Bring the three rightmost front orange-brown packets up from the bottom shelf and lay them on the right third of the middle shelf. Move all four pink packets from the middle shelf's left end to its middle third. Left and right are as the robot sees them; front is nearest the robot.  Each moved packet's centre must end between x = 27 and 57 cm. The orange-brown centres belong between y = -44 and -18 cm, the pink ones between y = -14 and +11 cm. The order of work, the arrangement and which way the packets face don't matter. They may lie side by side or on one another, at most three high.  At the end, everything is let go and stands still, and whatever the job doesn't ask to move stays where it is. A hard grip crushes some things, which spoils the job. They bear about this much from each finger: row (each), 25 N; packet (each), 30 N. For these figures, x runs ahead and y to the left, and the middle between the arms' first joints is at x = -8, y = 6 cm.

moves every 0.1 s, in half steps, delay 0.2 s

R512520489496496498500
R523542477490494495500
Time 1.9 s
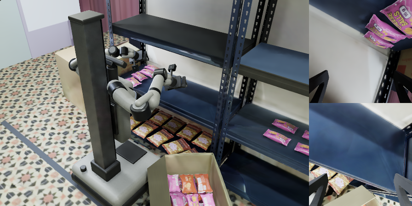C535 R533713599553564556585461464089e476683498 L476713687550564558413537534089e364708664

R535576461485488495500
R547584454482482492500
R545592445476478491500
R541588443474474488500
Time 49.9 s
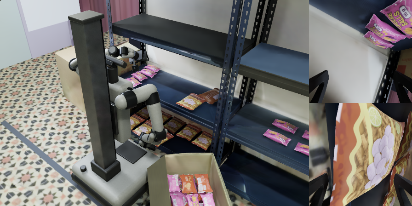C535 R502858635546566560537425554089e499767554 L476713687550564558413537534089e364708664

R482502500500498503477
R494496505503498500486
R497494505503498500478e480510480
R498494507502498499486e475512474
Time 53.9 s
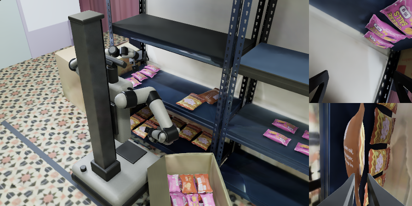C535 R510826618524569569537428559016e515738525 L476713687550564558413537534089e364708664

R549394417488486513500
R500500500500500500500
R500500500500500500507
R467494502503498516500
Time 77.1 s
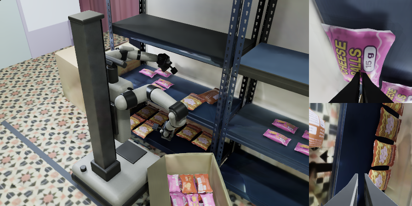C535 R518810602507577563539440570009e523703523 L515751719488588546434528430003e441690665

L565514416
L558514423
L536496447
L519478467e521478469
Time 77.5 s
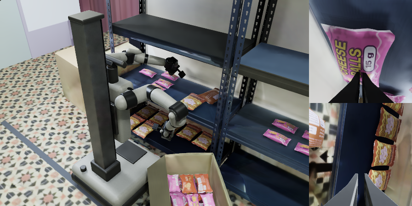C535 R518810602507577563539440570009e523703523 L528751705487588547434528430003e452691657

L505462488e507466475
L506446500
L507464502
L503488500
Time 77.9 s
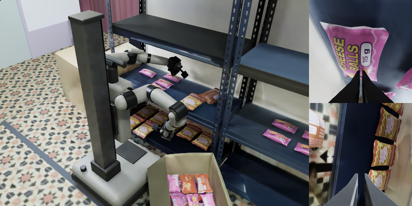C535 R518810602507577563539440570009e523703523 L531747699486589544434525429003e456688652

hold
hold
hold
hold
hold
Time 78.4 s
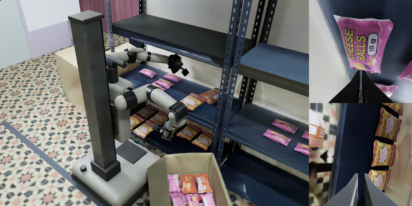C535 R518810602507577563539440570009e523703523 L531744699487588545434526430003e456686651

hold
L475498511503498492540
L449496524507498483540
L407490555508498482540
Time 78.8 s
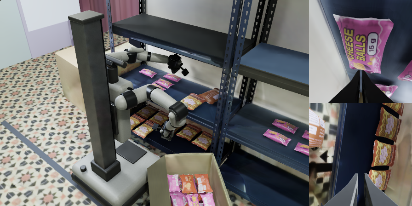C535 R518810602507577563539440570009e523703523 L531744699488589544434526429010e454685653

L379486577504494483540
L361492584492492491540
L363498577483494499524
L372500567478498506508
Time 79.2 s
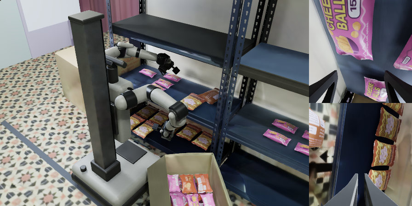C535 R518810602507577563539440570009e523703523 L517744704497589545436533430064e438682664

L384500559474498510500
L411500541477498510500
L438500530484498506500
L471500515491498502500
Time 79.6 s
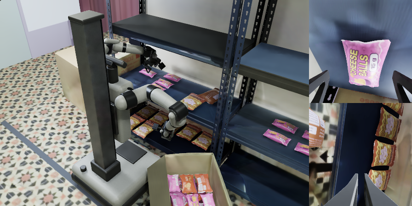C535 R518810602507577563539440570009e523703523 L489746718491595529436516425087e415679671

L491498505
hold
hold
hold
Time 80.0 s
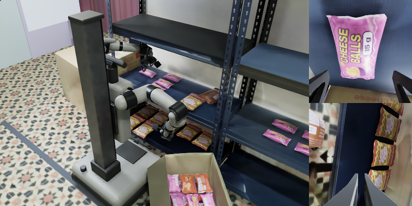C535 R518810602507577563539440570009e523703523 L483746721488597523437511423087e410678671

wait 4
L503506503
L505512503
L505516503503498500500
L508516503
L508514506
L505516509
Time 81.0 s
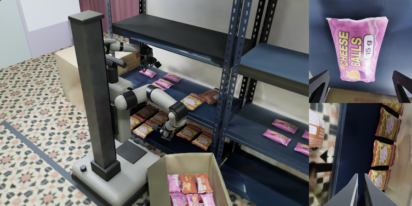C535 R518810602507577563539440570009e523703523 L483747721488597522437510423087e411679671

L505516512504498499500
L506512510
L504512507
L504512507
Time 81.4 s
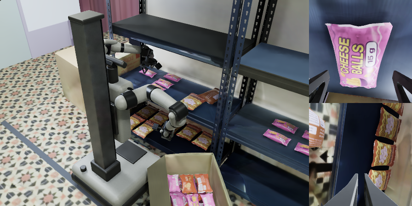C535 R518810602507577563539440570009e523703523 L484750721488597521438510422087e412681672

L504514507e511502498
L504516507e511502498
L504514505
L504512502
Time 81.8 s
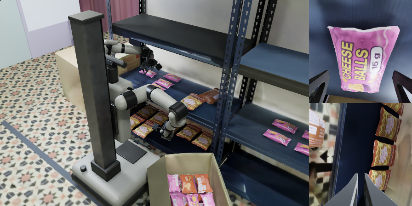C535 R518810602507577563539440570009e523703523 L485752722489597522439511422087e413682672

L504512502503500500472
L501512502501500502472
L501508502503500500484
L498506504
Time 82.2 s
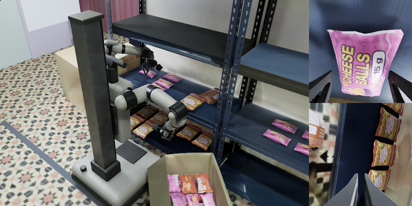C535 R518810602507577563539440570009e523703523 L485754722489597523439511422068e414682672

L500504503
L500504503
L500504503
L500504503
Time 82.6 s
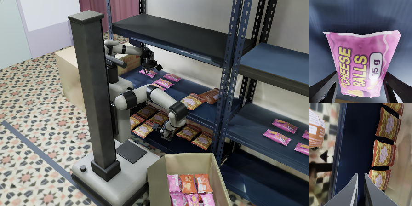C535 R518810602507577563539440570009e523703523 L485754722489597523439511422060e415682672

hold
hold
hold
hold
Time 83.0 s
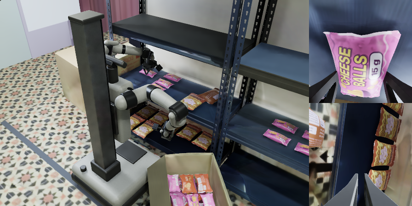C535 R518810602507577563539440570009e523703523 L485755723489597523439512422060e415682672

hold
L500500500500502500495
L500500500500502500495
L508476493500500500495
L517452486502500499507
L549442468505502496500
L574444454509504492500
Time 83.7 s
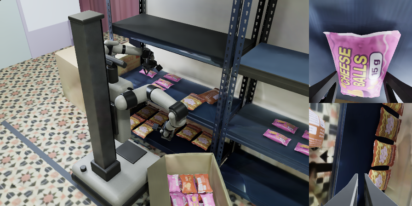C535 R518810602507577563539440570009e523703523 L485754722488596524439512422060e416682672

L605466435511508485500
L621480429514508483500
L623488419514510485500
L619496409509510489500
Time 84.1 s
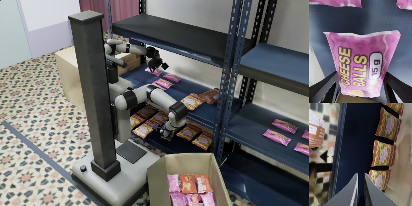C535 R518810602507577563539440570009e523703523 L500746714495595531440521423060e423680669

L603494402502508493500
L594492394497506497500
L579494381491506505500
L571496371487508509500
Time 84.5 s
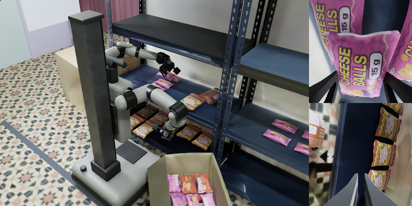C535 R518810602507577563539440570009e523703523 L521746696502593536437529428060e439683664

L564494370485508510500
L560496371482506513500
L548512394487504509500
L541528416491504505500
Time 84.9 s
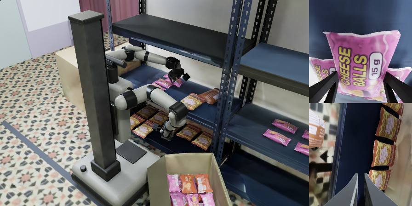C535 R518810602507577563539440570009e523703523 L534747672496596527433518428060e453684653

L525540446493502504500
L512542471494500502500
L505522488497500500518
L503504500500500500518e503494492
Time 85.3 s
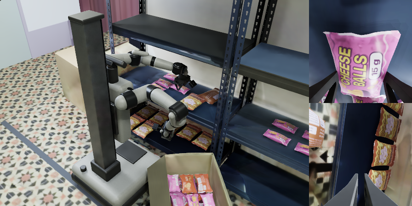C535 R518810602507577563539440570009e523703523 L542753657494597522431511429060e462687643

L503498503500500500512e502490490
L503494500
L503494495
L502496496
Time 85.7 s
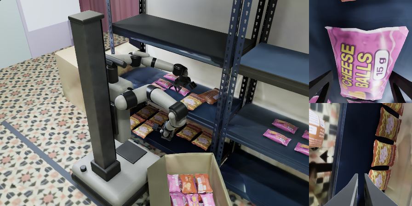C535 R518810602507577563539440570009e523703523 L542755658493597521432511428077e463688642

hold
hold
hold
hold
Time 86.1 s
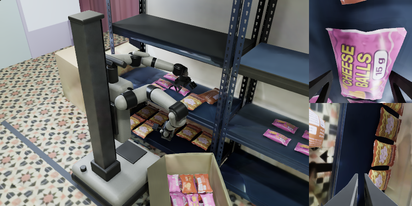C535 R518810602507577563539440570009e523703523 L542755658493597521431511428077e463688642

hold
L499474493
L497450487
L485446468503510497500
L473458451505516493500
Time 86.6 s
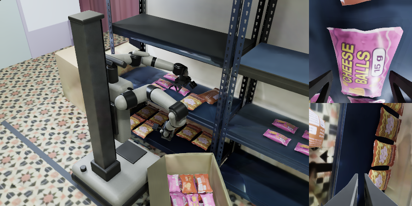C535 R518810602507577563539440570009e523703523 L542752657493597522431511428077e462686642

L455480428511526491460
L443492414514534488460e458468531
L423504406505542488460e450480546
L411508413498542489466
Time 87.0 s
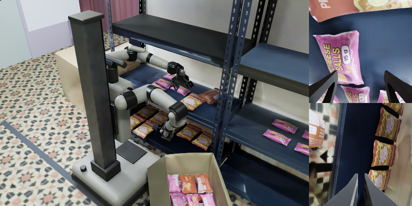C535 R518810602507577563539440570009e523703523 L536745642502597525421517441053e456680647

L395514441481538493482
L384524455465538499500
R500516497491504508500 L375530479450536504500
R500532494482508519500 L375530490444536506500
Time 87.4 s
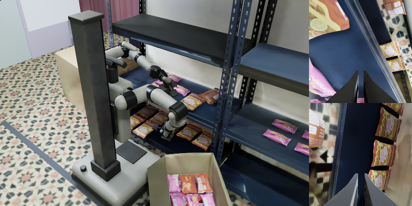C535 R518810602507577563539440570009e523704523 L516748623515598516407519469007e442680659

R502542496477510523500 L372540506440530507500
R507542496476510524500 L370548510440524507500
R503542497477510525500e506522519 L377570512447512504500e335528503
R504542499477510525500e507524523 L389586510456502498500e361512481
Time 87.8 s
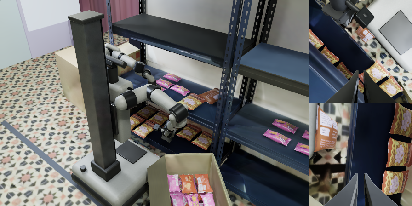C535 R518817600500586552550455574009e523707523 L491755619511595472401509492007e412690675

R509534511479508524500 L413604513471484488500
R510530521483508523500 L436616518483470480500
R501540502477510525500 L450630512492458475500
R499544493474510525500 L465634512500448473500
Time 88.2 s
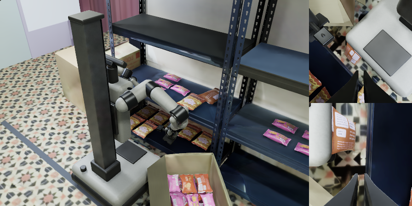C535 R518826599488592538561476576009e524711526 L473769619514584448401512493007e387694673

R499542498476510527500 L474636510503444473500e488572495
R502544496474512525500 L478638511506442473500e502598499
R502544493474512525500 L487640506504444480500
R498544494476510527500 L493636492498446489500
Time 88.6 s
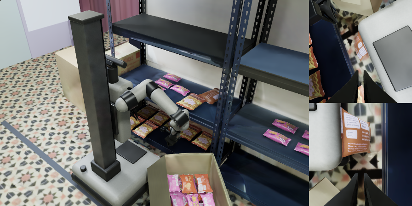C535 R519835598471593521568504573009e525721531 L465799623552576461417533455007e378708670

R499544496476510527500 L509630492487448506500
R496544495474512525500 L522622492477448523500e506630455
R495544497476512527500 L539592493468458539500e514604461
R495546497476512527500 L534574478456468549500
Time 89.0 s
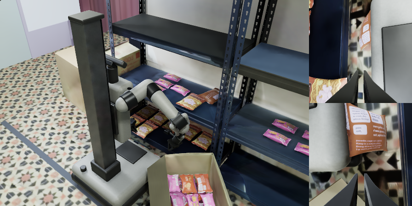C535 R520844596456589507570530565009e525731536 L464827625564575482441532426007e381732667

R496540498477510523500 L540552479453478552500
R493532501482508519500 L546544492455480555500
R495518504491504511500 L553534494455482552500
R500506500 L557530490454482551500
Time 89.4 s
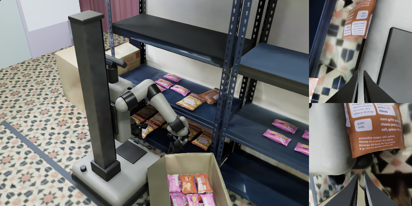C535 R519852595441581497568552553009e523741544 L471842624539587471458489410007e389749662

Re504494507 L550530488456484549500
R503500497 L550526488460484546500
R505500496 L543516489470488532500
R505500506 L535508488479492521500
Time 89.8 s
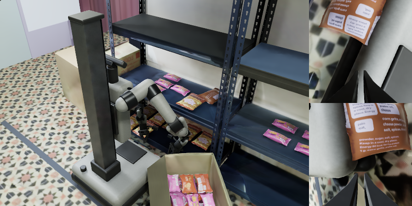C535 R518854595438579495566555550009e523743547 L478849624514586450479453414007e406757659

R503500503 L519502491491498511500
L506502500
hold
L497502503
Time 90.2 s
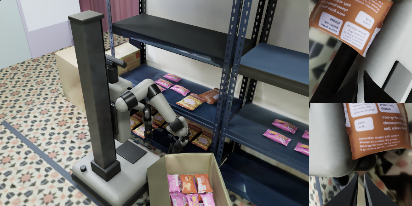C535 R519854595438579494567556550009e523743547 L485852622503578438494438422007e421758655

L497502503
hold
hold
hold
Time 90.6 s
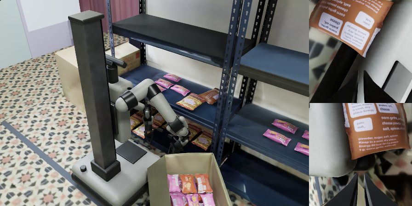C535 R519854595439579495567555550009e523743547 L485852622503578438494438422007e422758655

hold
R496520495 L496518495
R492538494 L494538490
R488552495 L494552484
R480556496 L495554476
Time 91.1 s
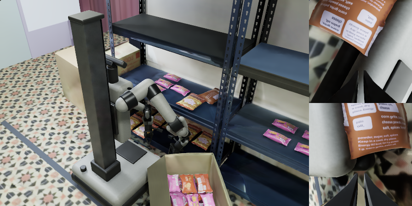C535 R519856594439579495567555550009e522744548 L484854623502579439494439421007e422759655

R480556496503500500500 L499552477
R480554496 L500550476
R483550496 L502544477
R484546500 L503536479
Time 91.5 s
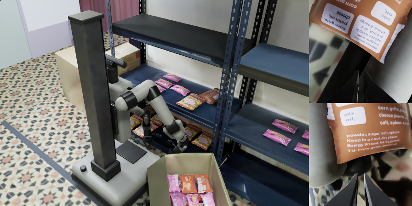C535 R517865593439579495567555550009e519751551 L482864621502579439494439421007e426761651

R486538505 L505530482
R486530505 L507526483
R483516507 L510514481
R484506509 L514502480
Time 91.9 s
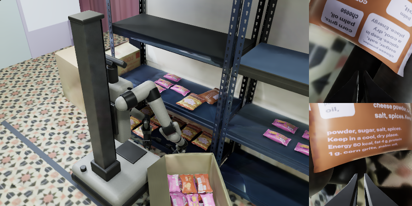C535 R515875592439579496567554550009e514757557 L481873619502579439494439421007e431763645

R487502509 L518498484
R485500513 L515500487
R487500509 L509500486
R490500506 L508500488
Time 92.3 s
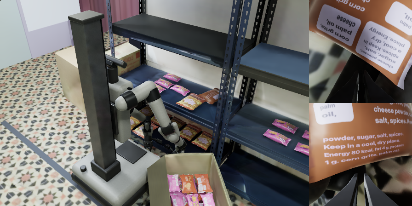C535 R513876593439579496567554551009e513759558 L484874617502579439494439421007e435763643

R494502502 L505502493
R496502501 L503502495
L502500493
L502500493
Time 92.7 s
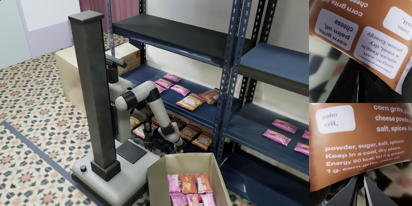C535 R512876594439579496567554551009e513759558 L485874616502579439494439421007e436763642

L500500494
L502500496
hold
hold
hold
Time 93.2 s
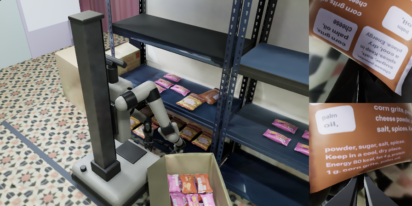C535 R512876594439579496567555551009e512759558 L484874615502579438494439421007e436763642

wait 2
L503500497
R497500503 L506500495
R495500504 L508500493
R495500504 L506500495
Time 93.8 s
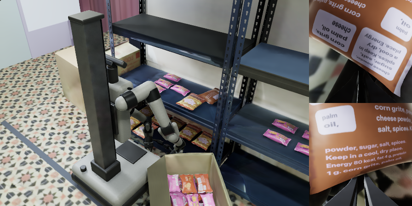C535 R511876594439579495567555550009e512759558 L485874615502579438494438422007e436763642

R497500503 L504500499
R497500503
R497500503
hold
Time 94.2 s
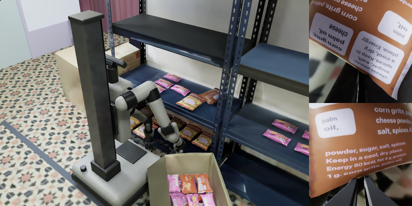C535 R511876594439579495567555550009e512759558 L486874614502578438494438422007e437763641

hold
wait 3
R497500503 L505500496
R495500504 L506500495
R494500505500500500514 L508498493
